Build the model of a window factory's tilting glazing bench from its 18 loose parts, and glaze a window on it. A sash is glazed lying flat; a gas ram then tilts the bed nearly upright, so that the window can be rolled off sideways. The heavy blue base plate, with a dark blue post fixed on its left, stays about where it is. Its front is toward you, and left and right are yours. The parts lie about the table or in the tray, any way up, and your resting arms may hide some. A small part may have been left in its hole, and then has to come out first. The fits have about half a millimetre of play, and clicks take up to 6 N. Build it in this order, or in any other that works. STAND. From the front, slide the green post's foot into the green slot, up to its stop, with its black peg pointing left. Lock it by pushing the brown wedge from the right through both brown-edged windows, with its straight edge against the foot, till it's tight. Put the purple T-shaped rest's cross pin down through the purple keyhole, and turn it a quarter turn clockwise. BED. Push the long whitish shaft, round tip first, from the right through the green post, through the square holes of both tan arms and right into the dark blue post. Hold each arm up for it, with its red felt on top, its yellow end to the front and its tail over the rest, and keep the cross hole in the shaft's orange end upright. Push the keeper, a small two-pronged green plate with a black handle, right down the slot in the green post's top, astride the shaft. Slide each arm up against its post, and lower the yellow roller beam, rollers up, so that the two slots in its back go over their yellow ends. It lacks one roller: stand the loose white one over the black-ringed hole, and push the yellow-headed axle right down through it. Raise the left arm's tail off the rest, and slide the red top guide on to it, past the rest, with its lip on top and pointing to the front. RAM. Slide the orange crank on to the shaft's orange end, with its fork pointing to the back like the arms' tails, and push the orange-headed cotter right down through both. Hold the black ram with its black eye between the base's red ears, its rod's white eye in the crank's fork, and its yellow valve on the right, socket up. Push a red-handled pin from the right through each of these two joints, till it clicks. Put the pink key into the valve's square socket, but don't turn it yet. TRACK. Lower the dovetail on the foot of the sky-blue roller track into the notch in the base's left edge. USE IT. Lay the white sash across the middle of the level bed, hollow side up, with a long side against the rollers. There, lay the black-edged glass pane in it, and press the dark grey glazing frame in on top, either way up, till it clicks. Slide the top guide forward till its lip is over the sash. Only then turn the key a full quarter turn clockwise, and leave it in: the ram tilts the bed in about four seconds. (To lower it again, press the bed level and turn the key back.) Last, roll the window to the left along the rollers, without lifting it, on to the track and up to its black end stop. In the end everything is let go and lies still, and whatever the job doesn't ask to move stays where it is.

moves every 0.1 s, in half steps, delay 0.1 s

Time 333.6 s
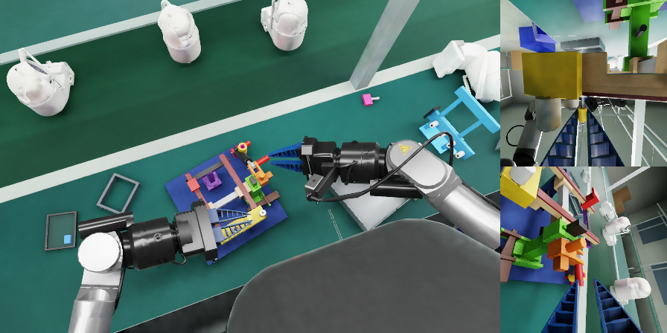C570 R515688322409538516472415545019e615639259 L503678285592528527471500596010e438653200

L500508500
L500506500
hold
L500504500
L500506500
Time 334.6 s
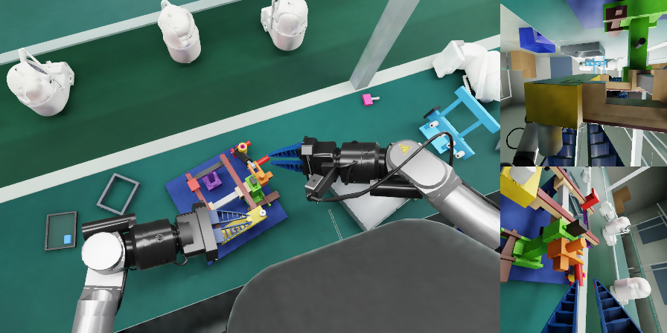C570 R515688322409538516472415545019e615639259 L503681285592528527471501596010e439653200

hold
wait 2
L500500500500500500514
L500500500500500500507
hold
hold
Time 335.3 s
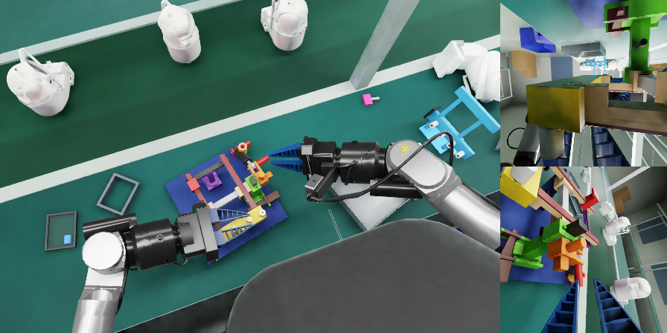C570 R515688322409538516472415545019e615639259 L503681284592528527472501596018e439653200

L492498500
L486496499
L484496498
L488498499
L488492497
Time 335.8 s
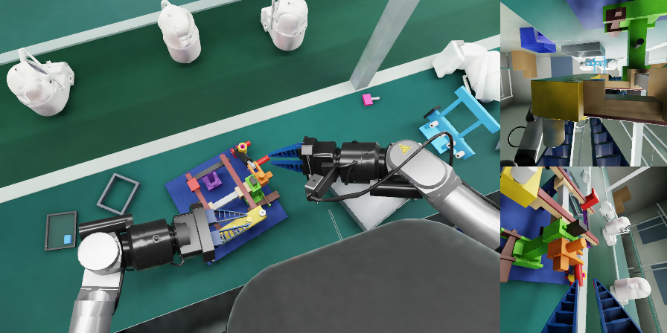C570 R515688322409538516472415545019e615639259 L502681284592528527472501596017e438653200

L484486496
L484480496
L486478497
L488486497500500500540
L490494500500500500540
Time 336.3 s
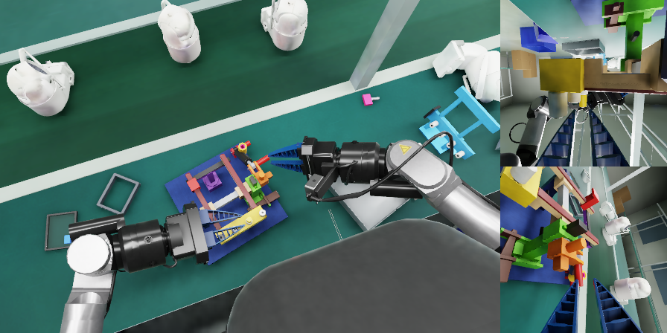C570 R515688322409538516472415545019e615639259 L499677283592528527472501596023e436652199

L492498500500498500540
L492498500502498500540
L494498501502500500531
L496496501500500500516
L498498501
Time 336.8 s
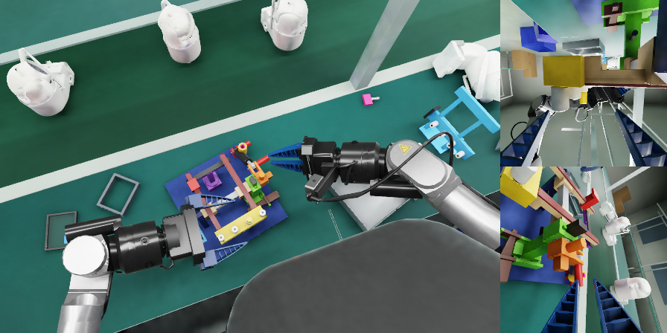C570 R515688322409538516472415545019e615639259 L498677283592528527472501596089e435651198

hold
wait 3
L472492496495496505500e488492489
L421478478481488512500e465476465
L384472461472484522500e449460447
L404476463477486521500e457464455
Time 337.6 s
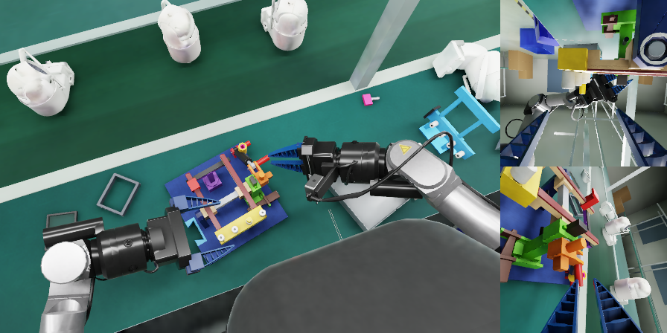C570 R515688322409538516472415545019e615639259 L488674280589535529466509594091e432649195

L457488482491494510500e482482479
L491500494
hold
hold
hold
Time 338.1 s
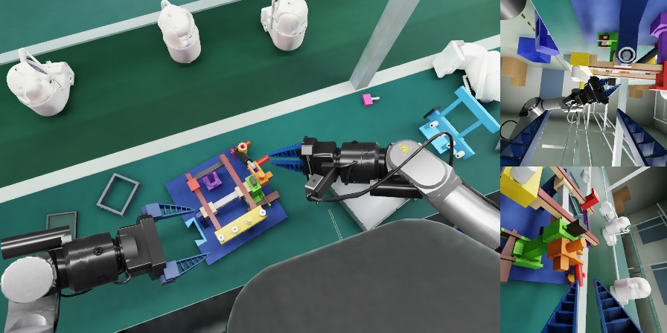C570 R515688322409538516472415545019e615639259 L479671277585543530462512592091e427645190

L493508503496498501500e500500500
L473528512488490507500e495498505
L441554525478480517500e490494510
L408574534470470524500e484490515
L378586540465460529500e481488520
L352592538460452532500e479484522
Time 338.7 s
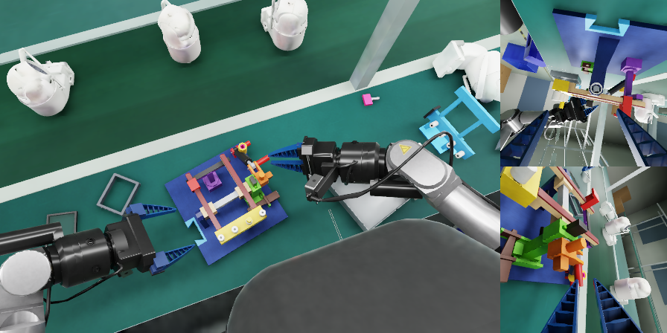C570 R515688322409538516472415545019e615639259 L465684281573559533445523580091e425643193

L329586530459444534500e478482526
L312576522461440536500e478482526
L305562510465438535500e478480526
L305546500470436534500e478478524
L316530488476438533500e481480522
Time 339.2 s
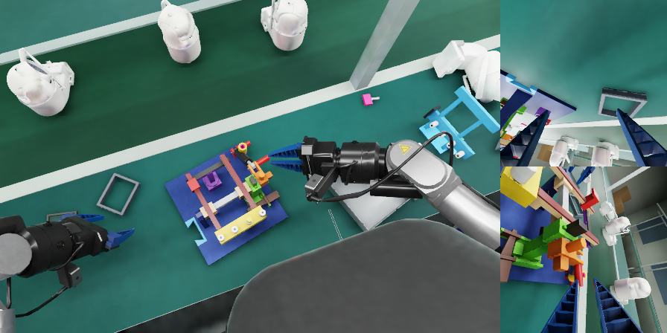C570 R515688322409538516472415545019e615639259 L419705286532589534407521530091e420639199

L336514483481446528500e483482519
L363504481486456524500e485484519
L397498484492466519500e489486514
L440496492495480511500e494492509
L476498497499492506500e497496505
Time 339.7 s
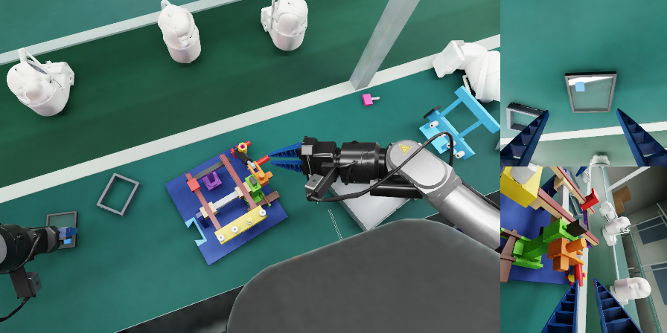C570 R515688322409538516472415545019e615639259 L385708281499596527401502489091e416635202

L494498501
hold
hold
hold
R507504504496502499500e502498500
R533512518491508496500e508494500
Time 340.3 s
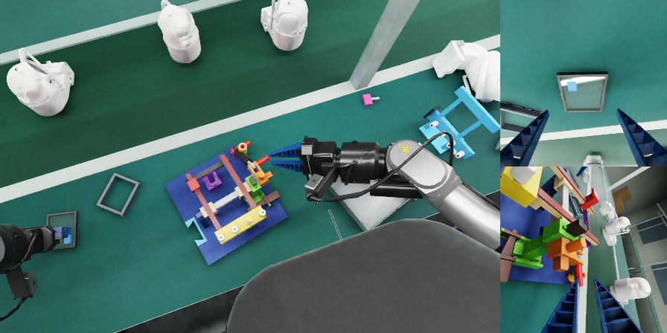C570 R515688323409539516472415545019e615639259 L383708281497596527401501486091e416635203

R567522538481516492500e515488499
R602532554474526490500e521482499
R633536564468534488500e525476498
R663532566461542489500e530472497
R686522568457548492500e531468497
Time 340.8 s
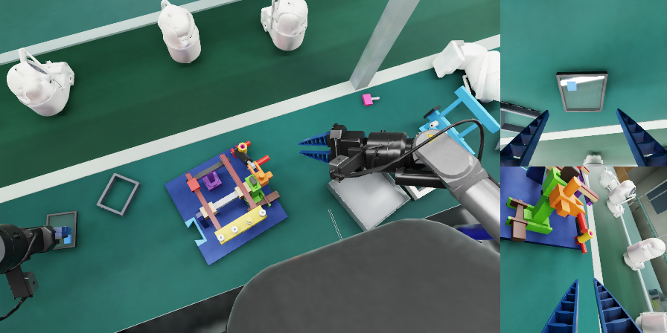C570 R538695334417549524479430568019e619635259 L383708281497596527401500486091e416635203

R701512563454554494500e531464499
R709498556456560496500e531460497
R711482545457562500500e531458497
R706466531459564507500e529456499
R694452520463564510500e527456498
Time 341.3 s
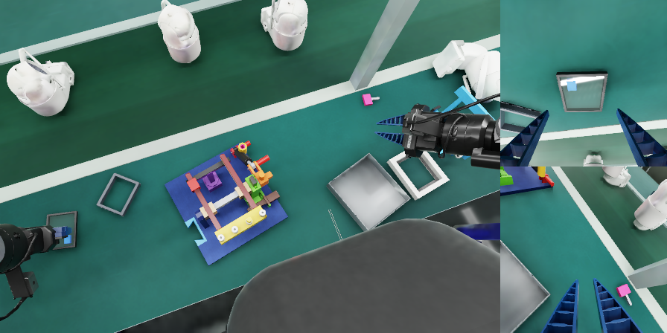C570 R589694347434564539521465592019e627626258 L383708281497596527401500486091e416635203

R678446510466560513500e525456498
R657440504472556514500e520458501
R634438496478552517500e519462498
R610442493482544516500e515468497
R586452491484536515500e511472498
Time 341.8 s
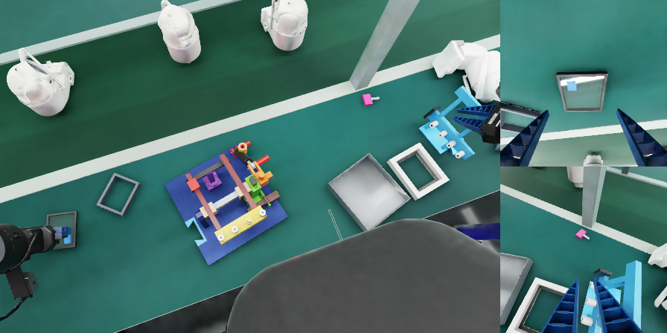C570 R628680348447568551567496574019e633616258 L383708281497596527401500486091e416635203

R561462494490526510500e508480500
R536476496494516507500e505488497
R515490497499506504500e502496499
R502498499
hold
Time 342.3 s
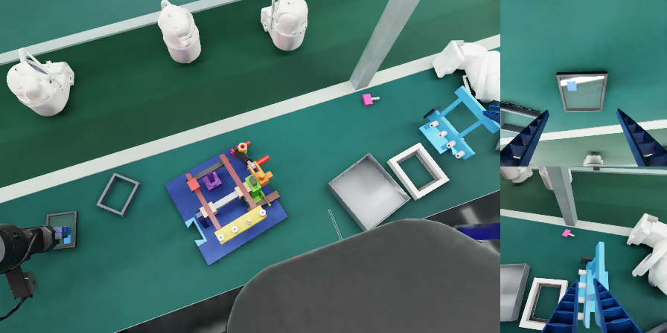C570 R639674347451568555578505562019e634612258 L383708281497596527401500486091e416635203

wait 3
R504502501498506501500e501502496
R512508503492520508500e499506496
R519514505486534515500e497512495
R523518505483540521500e495516495
R523514507485536519500e494514499
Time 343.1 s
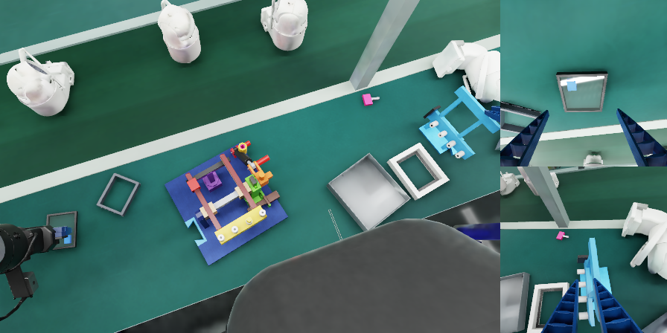C570 R642676348455568558587517547019e634614257 L383708281497596527401500486091e416635203

R515508508493526513500e496510499
R505502505499510506500e499504496
hold
hold
hold
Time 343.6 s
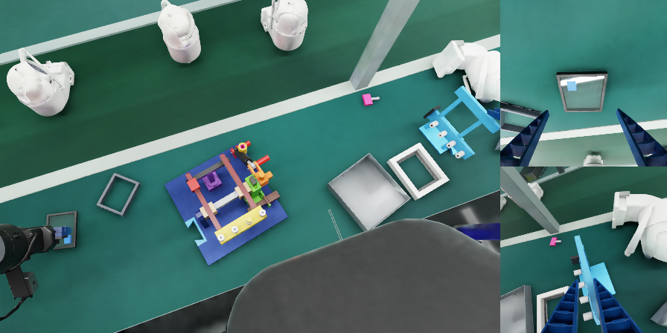C570 R644677349459568561591526533019e633615257 L383708281497596527401500486091e416635203

hold
hold
R496508507500500500510
R491516514498502500510
R487520520498502500507
R487520520
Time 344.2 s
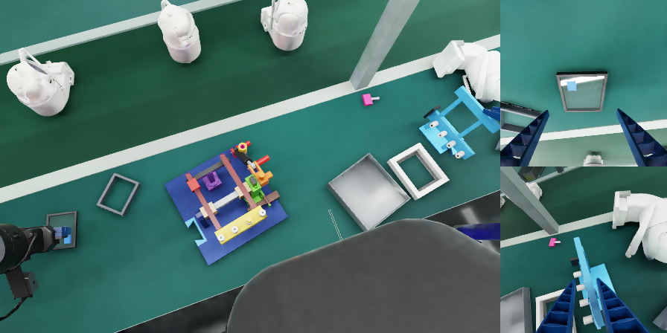C570 R643679350459568560591526532028e632616258 L383708281497596527401500486091e416635203

R493514513
R493512511
R493516511
R494512509
R494512509
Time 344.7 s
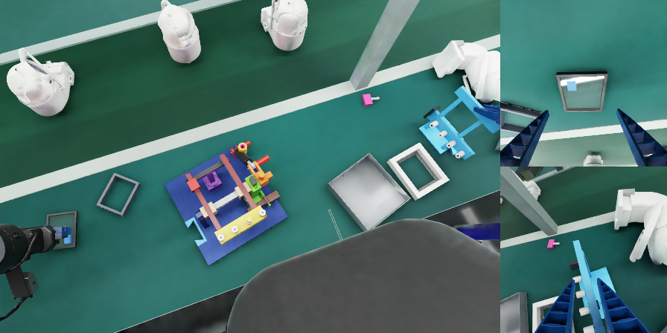C570 R641682354459568560591526532029e630617262 L383708281497596527401500486091e416635203

R493512511
R493514511
R494512509
R494510507
R497506503
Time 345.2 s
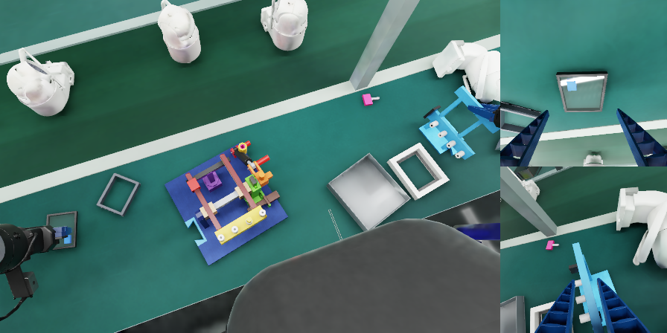C570 R639685356459568560591526532029e629618265 L383708281497596527401500486091e416635203

R500504502
R502504500500502500470
R502504500500502500470
R500502498500500500483
R500502498500500500490
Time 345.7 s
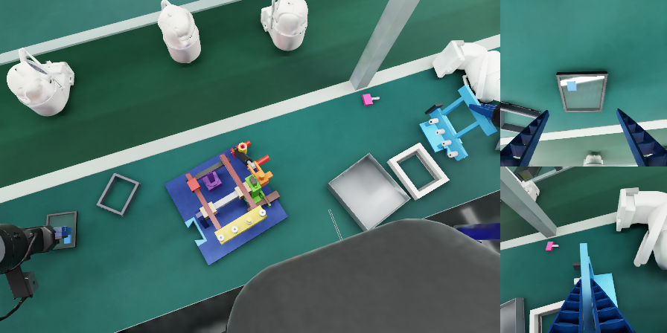C570 R639685356459568561591526532010e628618265 L383708281497596527401500486091e416635203

R500502498500500500490
R500502498500500500490
R500490498
R500478498
R502480500
R503474507
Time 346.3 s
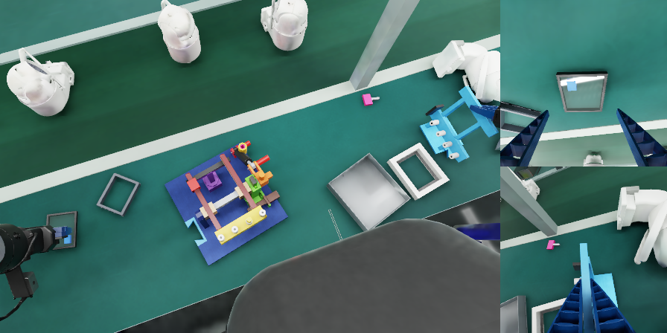C570 R639684355459569560591526532010e629618263 L383708281497596527401500486091e416635203

R501468506
R499472506
R499484504
R499492504
R499492506
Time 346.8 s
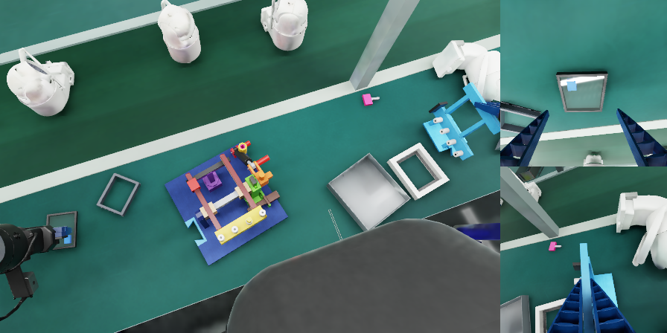C570 R639681355459569560591526532010e631617262 L383708281497596527401500486091e416635203

R499492506
R501492506
R499494506
R499494504
R500496502
hold
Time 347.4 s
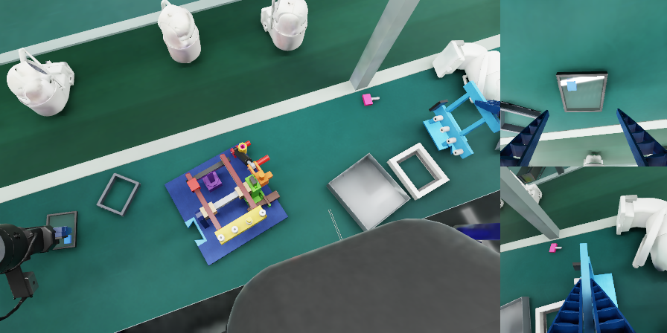C570 R639680356459568561591526532010e631617262 L383708281497596527401500486091e416635203

hold
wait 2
R493496503e501500496
R477482509501496502490e503498497
R457464519503492503490e505494497
R433446524507486506490e505490497
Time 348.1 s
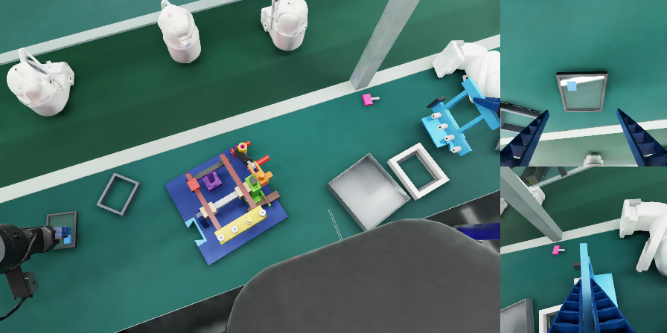C570 R636677358457567560590527534010e631616262 L383708281497596527401500486091e416635203

R410432524508480508490e507488497
R392426516506478510490e507486497
R370420503504472509490e507484496
R356418485502468509490e509482496
R347420469500466510490e509482496
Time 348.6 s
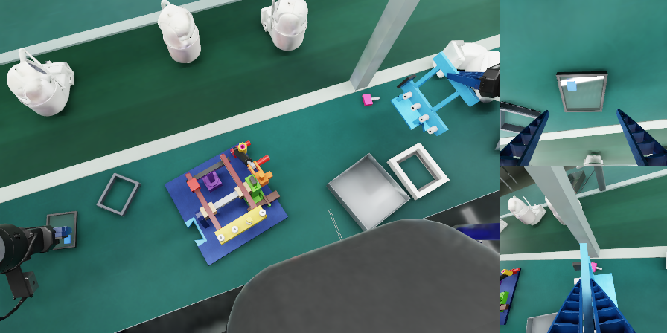C570 R609658361441560554579532552010e633613261 L383708281497596527401500486091e416635203

R342428447498464510490e507482496
R344438427494464509490e507482496
R351448408490464506490e507482496
R364456395489464504490e507482497
R380466388487464501490e507482497
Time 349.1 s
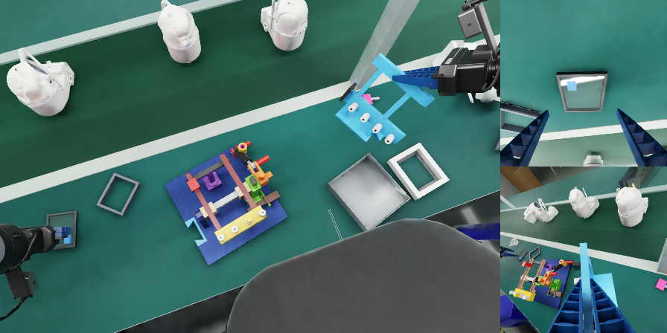C570 R570641345423556529557541571010e634608261 L383708281497596527401500486091e416635203

R399476388488468499490e504484499
R418486395488474499490e505488497
R439490408490478500490e503490497
R458494431492484498490e502492499
R477498458494490499490e502494499
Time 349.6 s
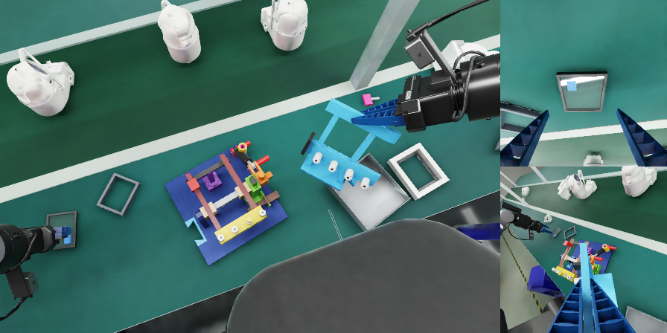C570 R548635319419558504539549578010e635605261 L383708281497596527401500486091e416635203

R492500482e500498498
R499504496
hold
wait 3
R498502501e500504500
R492502506501500504490e495512503
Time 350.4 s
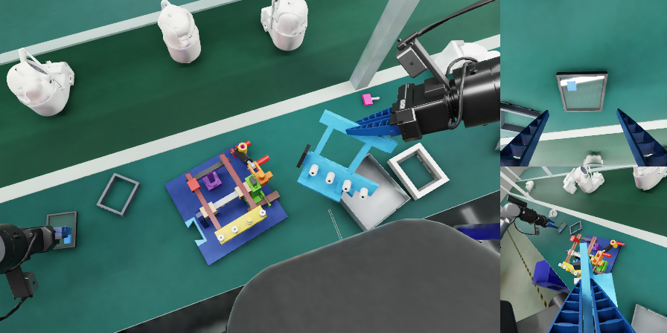C570 R546635315419558500536550579010e635605261 L383708281497596527401500486091e416635203

R483502510500500508490e490524510
R472502516499500512490e484536517
R457504517499496514490e475544527
R443504516500492516490e465550537
R427504512500488518490e453554545
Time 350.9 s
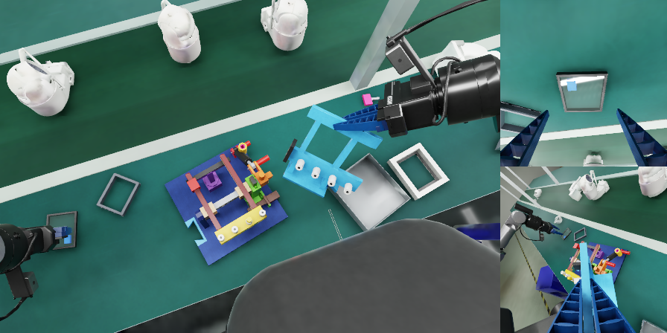C570 R539637319414551499531553579010e631612265 L383708281497596527401500486091e416635203

R410504508500484518490e440556554
R389502499500478516490e428552563
R372496487501474515490e416544571
R359494471503468513490e403532574
R352492456506462510490e392520576
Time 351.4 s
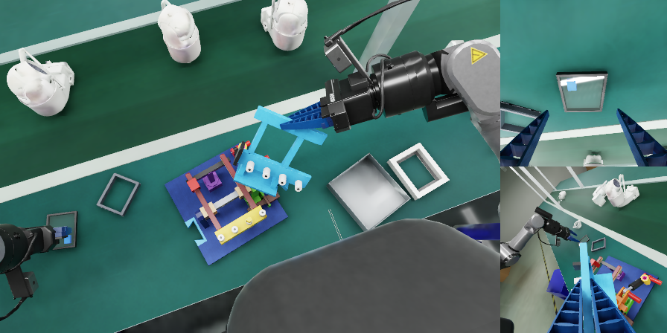C570 R514638318409539484509556582010e614624279 L383708281497596527401500486091e416635203

R348490438509460504490e384506574
R351488425512458501490e378492568
R360492412517456498490e375478561
R372498407522454493490e375466553
R387504404525456489490e377456543
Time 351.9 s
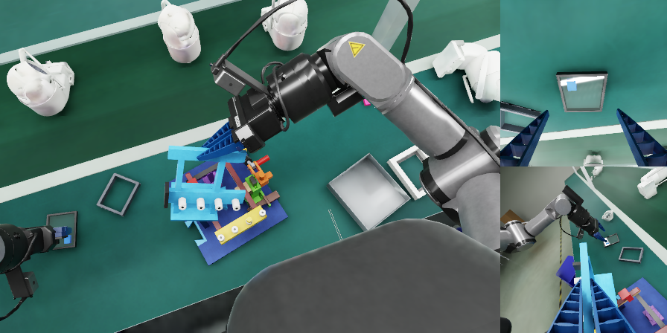C570 R478638301420541457479548585010e586624295 L383708281497596527401500486091e416635203

R407508407527460488490e386450531
R425514415528464486490e399448520
R441518427528466486490e409448512
R456518443527472488490e423452505
R469516456523478489490e440462501
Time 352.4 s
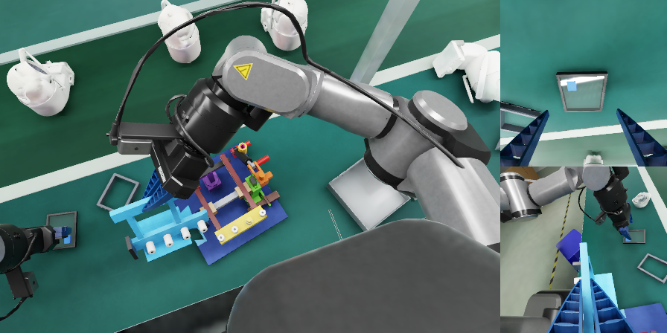C570 R458642281441560446456532584010e561613301 L383708281497596527401500486091e416635203

R481514469518484492490e457472498
R488508483511492496490e476482498
R495504495e492492500
hold
hold
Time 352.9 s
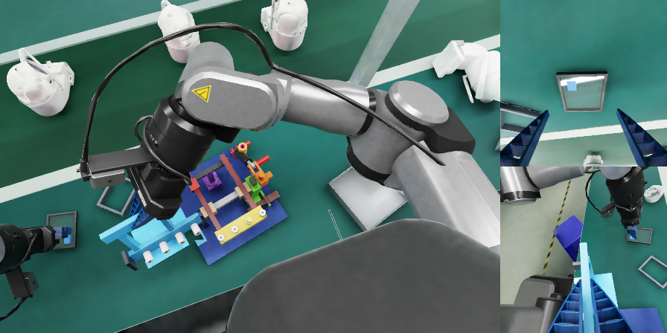C570 R454644275449568448450526582010e553608301 L383708281497596527401500486091e416635203

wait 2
R501518494e499512496
R503560476500500498490e501542486
R505606450e504578472
R507620426e508596459
R507602424e510590455
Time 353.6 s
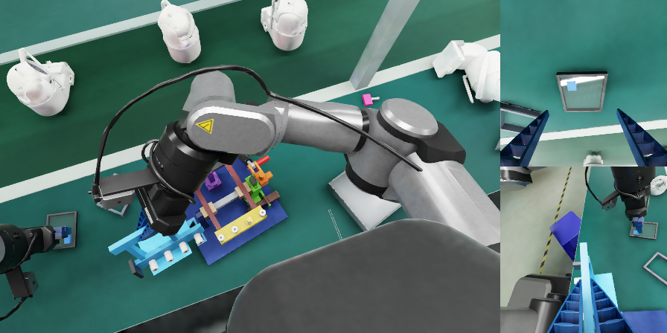C570 R455658270449570449450524583010e553616298 L383708281497596527401500486091e416635203

R503562441e508560467
R500524471e504526484
R500504492
hold
hold
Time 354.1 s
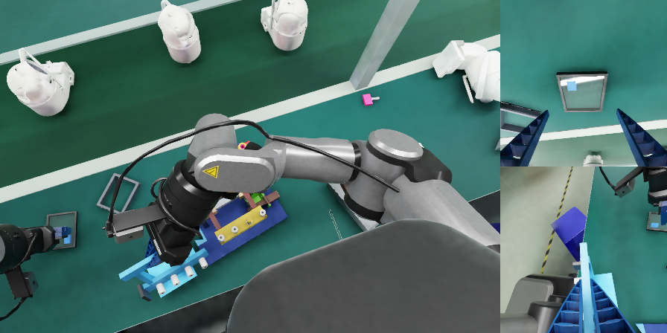C570 R455669261450569448450526582010e554627292 L383708281497596527401500486091e416635203

hold
R498508508e500504498
R493526531e495504497
R493546556e487502495
R497558567e485502494
R500554562e483500494
R501536539e487500495
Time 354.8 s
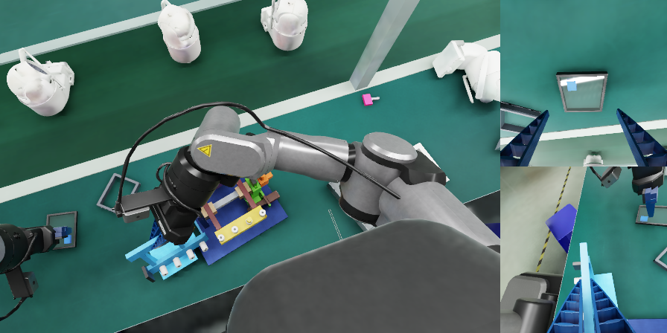C570 R454679272450569448449525582010e552628291 L383708281497596527401500486091e416635203

R500514516e494500499
hold
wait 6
R500502500
R502506500
R502508500
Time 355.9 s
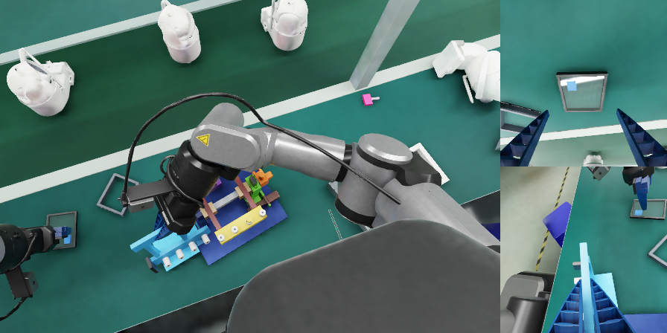C570 R454682276450569448450526582010e551628291 L383708281497596527401500486091e416635203

R502510500
R500510498
R500510498e503490507
R500510500e502488509
R503512505
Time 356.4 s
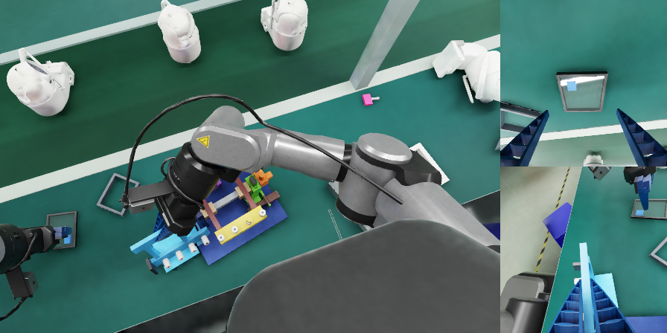C570 R454683275449568447449526582010e551627291 L383708281497596527401500486091e416635203

R501510502
R501506502
R502508500
R502510500
R502512500
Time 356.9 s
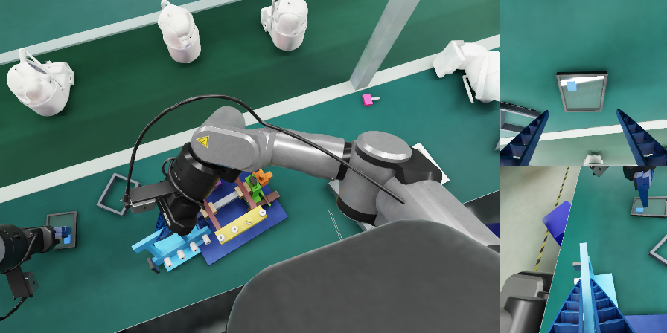C570 R454685275450569447449526582010e550627291 L383708281497596527401500486091e416635203

R502508500
R502506500
R502504500e501492504
R502504500e501492504
R501504502
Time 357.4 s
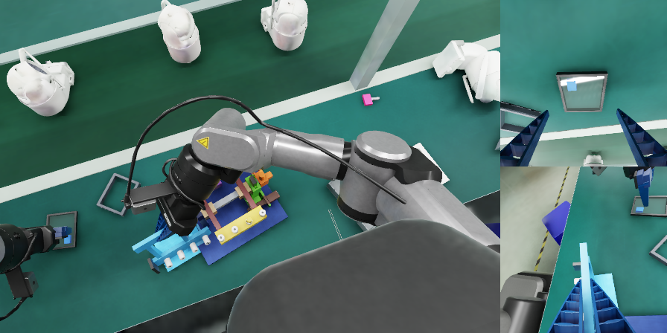C570 R454685275450569447450526582010e551627291 L383708281497596527401500486091e416635203

R501504502
R502504500
hold
hold
hold
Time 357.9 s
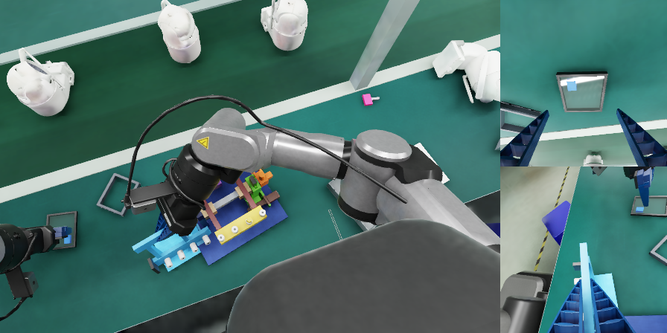C570 R454685275450569448449526582010e551626292 L383708281497596527401500486091e416635203

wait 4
R500502500500500500514
R500500500500500500507
R500500500500500500505
hold
R505488505
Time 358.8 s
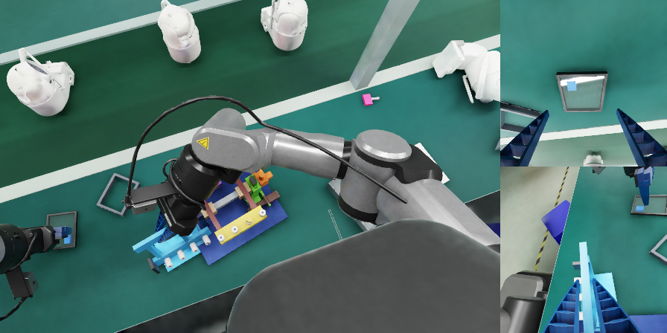C570 R455686275450569448450526582017e551626292 L383708281497596527401500486091e416635203

R509480512
R514476518
R509482512
R510482510
R512480511
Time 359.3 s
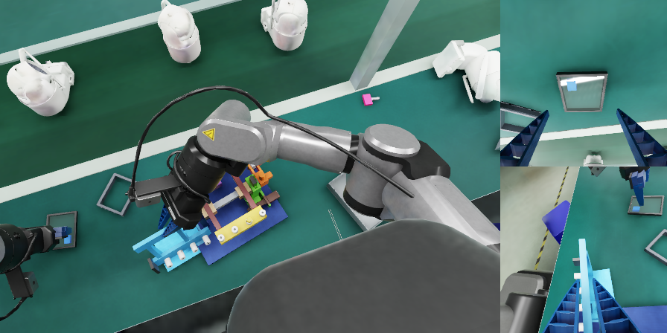C570 R457683278450569448450526582017e553625294 L383708281497596527401500486091e416635203

R512476517
R508482510
R504486507500500500512
R505488505500500500512
R503490505500500502508
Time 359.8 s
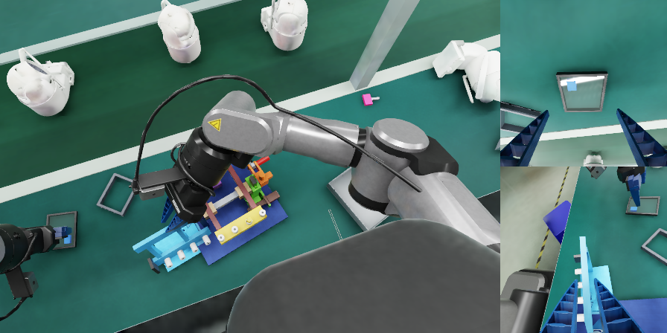C570 R459679281450569448450526582024e555623295 L383708281497596527401500486091e416635203

R502494500
Re501492504
Re501492504
hold
hold
